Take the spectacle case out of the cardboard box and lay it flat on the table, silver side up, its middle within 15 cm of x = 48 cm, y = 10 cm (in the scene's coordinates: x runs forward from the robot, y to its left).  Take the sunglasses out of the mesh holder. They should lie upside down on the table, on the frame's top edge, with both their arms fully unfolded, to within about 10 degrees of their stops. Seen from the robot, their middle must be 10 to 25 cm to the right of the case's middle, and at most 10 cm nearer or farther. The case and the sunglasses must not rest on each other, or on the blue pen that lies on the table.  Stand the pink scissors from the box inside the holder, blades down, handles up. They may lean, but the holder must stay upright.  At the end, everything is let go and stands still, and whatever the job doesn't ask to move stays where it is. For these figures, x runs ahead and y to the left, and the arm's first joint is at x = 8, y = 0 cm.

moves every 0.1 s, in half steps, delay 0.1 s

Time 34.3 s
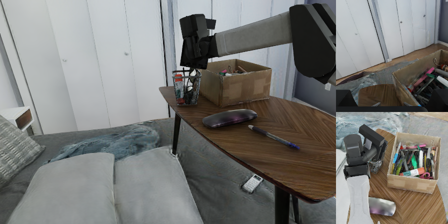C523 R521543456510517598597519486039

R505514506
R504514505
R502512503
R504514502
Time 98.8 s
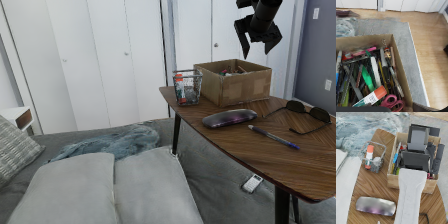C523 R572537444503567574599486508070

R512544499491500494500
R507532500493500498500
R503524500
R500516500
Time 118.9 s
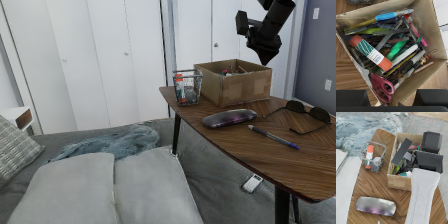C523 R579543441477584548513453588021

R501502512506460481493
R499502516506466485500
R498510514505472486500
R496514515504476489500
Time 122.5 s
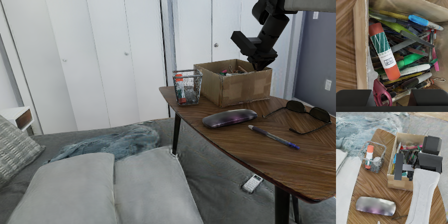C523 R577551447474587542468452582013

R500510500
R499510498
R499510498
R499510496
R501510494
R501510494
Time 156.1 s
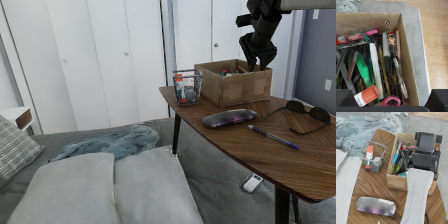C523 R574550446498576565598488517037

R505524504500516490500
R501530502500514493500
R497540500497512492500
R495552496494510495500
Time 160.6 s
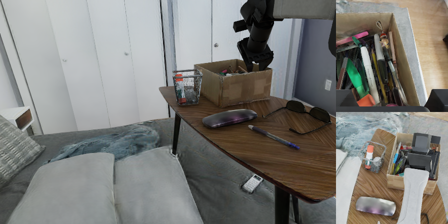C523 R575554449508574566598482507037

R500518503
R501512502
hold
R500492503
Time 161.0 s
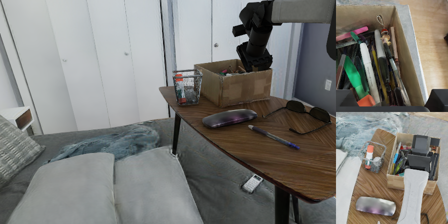C523 R575558449508576565598482508037

R501490502
R501490502
R501490502
R502492499
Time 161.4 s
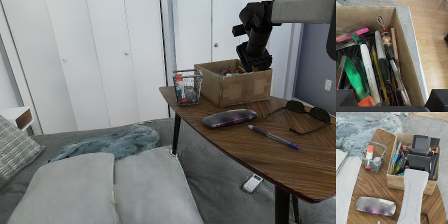C523 R574558449508575565598483508037

R502492499
R503496498
R503498498
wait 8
R503500498
R505502496
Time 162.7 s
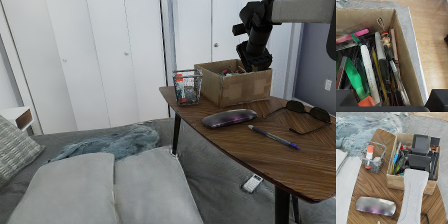C523 R575557449508575565598483508037

R504498499
R504494499
R503494500
R503494500
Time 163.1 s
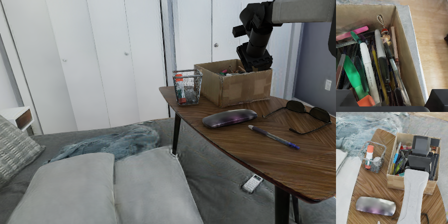C523 R575558449508576565598482508037

R503494500
R503494500
R503494500
R503494500
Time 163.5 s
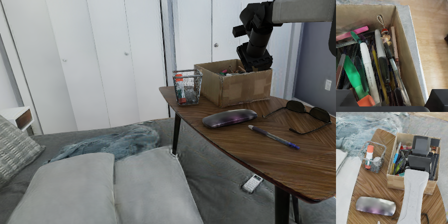C523 R575558449508576565598483508037

R503494500
R503494500
R503494500
R503496500
R503496500
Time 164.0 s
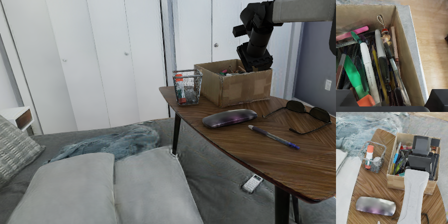C523 R575558449508576565598483509037

R503496500
R503496500
R503498500
R502498503
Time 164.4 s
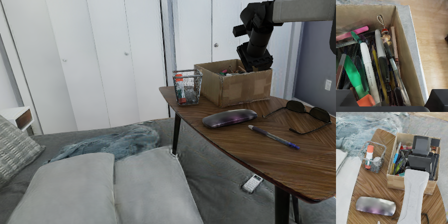C523 R575558448508576565598483509037

R501498502
R502496503
R501498502
R502496503
R501498502
R501498502
R501498502
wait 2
R501498502502500499495
R501498502502500499495
R501498502502500499490
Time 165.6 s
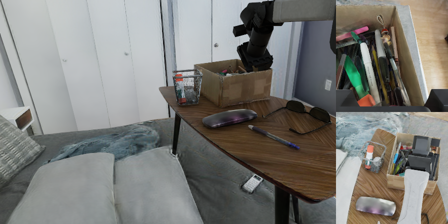C523 R575558448508576565598483508035

R501498502500500497490
R503498500500500497490
R503500500500500497490
R499506498499498498490
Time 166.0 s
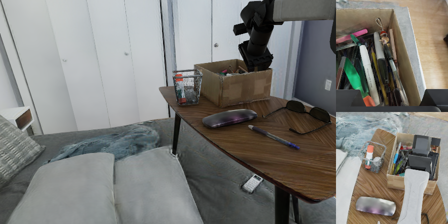C523 R575557449508575566598483507027

R499506498499498498495
R500506497499498498495
R499506498499498498495
R500508497497498500505
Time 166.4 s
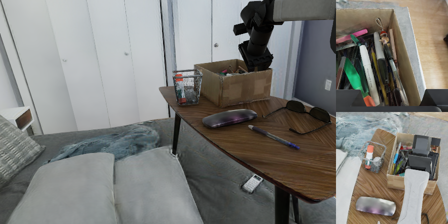C523 R575557449508575566598483507027

R499506498
R499506498
R499506498
R499506498
R499506498
R499506498
R499506498
R499504498
R500504500
R500504500
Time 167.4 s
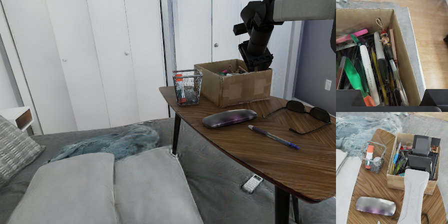C523 R575557449508575566598482508027

R498506501
R498506504
R497506502
R497506502
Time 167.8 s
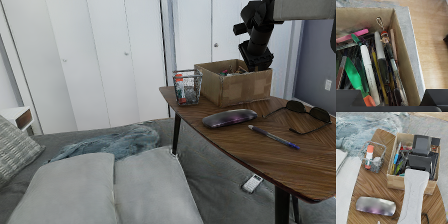C523 R575556448508575566598482509027

R498506501
R497506502
R498506501
R498506501
R498506501
R497506500
R498506501
R497506500
R497506500
R498502501502500499500
R502498503502498496500
R506496501502496493500
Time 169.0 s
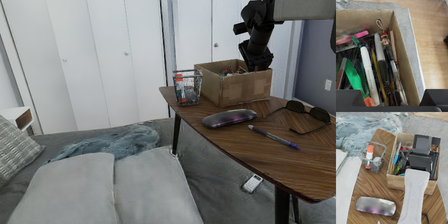C523 R575556449508574567598482508026

R507492500501494492500
R509488496502494489500
R511482494503494488500
R512478493504494485500
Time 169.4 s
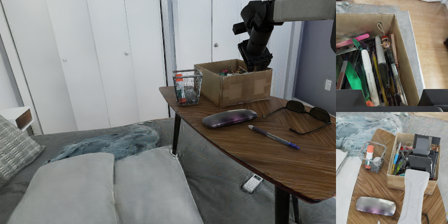C523 R575556451507573568598482509025

R512474493505494484500
R514470495506494481500
R515466494507496480500
R515466494507498482500
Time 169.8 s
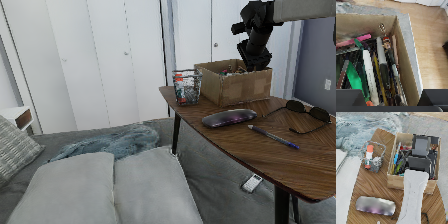C523 R575556451507571570597479512025

R517468492505498484500
R517468490505500486500
R517468490503500488500
R517468490503502488500
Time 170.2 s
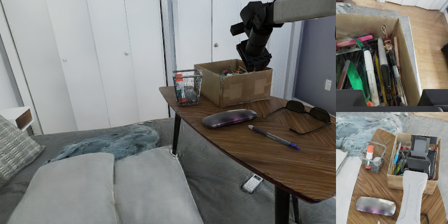C523 R575556452507570571596477513025

R516468491503502488500
R517468492502502489500
R512470493501502492500
R508472497
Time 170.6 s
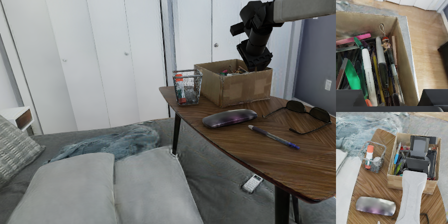C523 R576555451510570571596473513025

R504476502
R501478504506500501505
R498484504
R497490502
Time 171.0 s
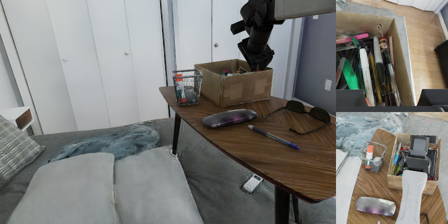C523 R577553450512569571595471513024

R495494504
R494502502500500503505
R494508502
R494506502
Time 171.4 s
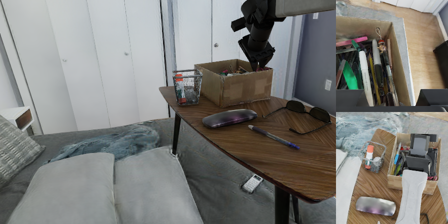C523 R577551450512568572595470512022

R494506502
R494506502
R494508502
R494512502
R496516501498500501493
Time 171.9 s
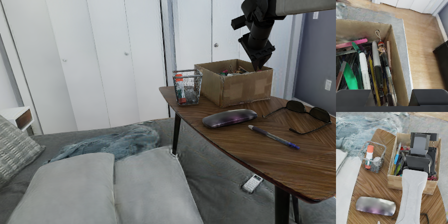C523 R577549451512567573595471512016

R494520499497498502491
R496522498497498502495
R500500500500500500500
R500500500
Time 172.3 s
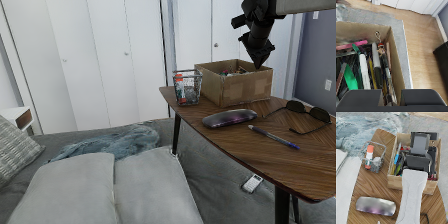C523 R577549451512567573595471511001

hold
hold
hold
hold
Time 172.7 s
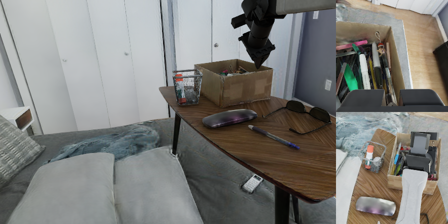C523 R577549451512567573595471511000

hold
R500504500
R500506500
R500508500
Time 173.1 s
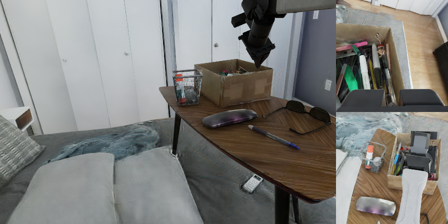C523 R577548451512567574595471511000

R500506500
hold
hold
hold
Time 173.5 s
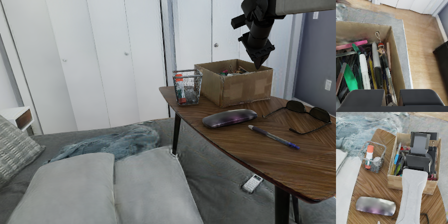C523 R577549451512567573595471511000

R502494493496494508511
R503490488492488513511
R503486480486482518517
R501478479486478521507
R494472485493482518505
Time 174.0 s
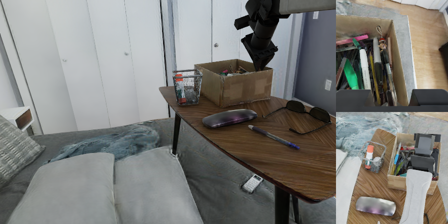C523 R579550449506572569596477516018

R492476486493480518504
R494478479490478517500
R496478481492480516500
R496472488496478518505
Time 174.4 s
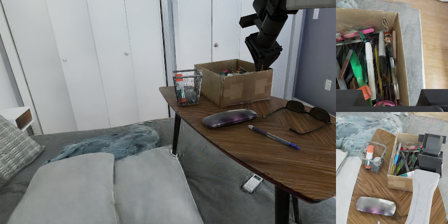C523 R580551446496577563596486524025

R492470486496476521505
R489468488496478518500
R490470493500484513500
R487476502504488509500
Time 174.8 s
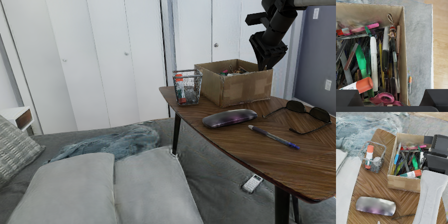C523 R581549444485580559595495531029

R484494499501490504500
R489494498501492502500
R490494500501494502500
R493498500
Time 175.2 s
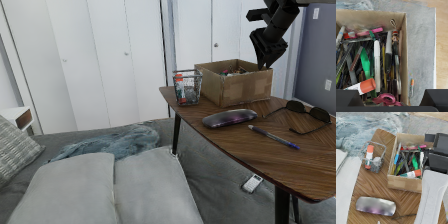C523 R580548444481579559594497533029

R494498499
R496500498
R499504498
R499504498
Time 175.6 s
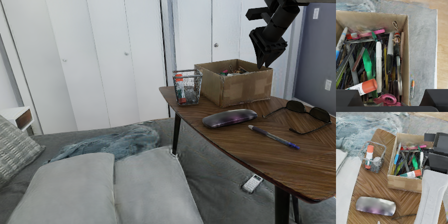C523 R579547444480578559594498535029

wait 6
R500506500
R498512501500498500500
R498516501
R498520501498496501500
R497512500
R497508502500494503500
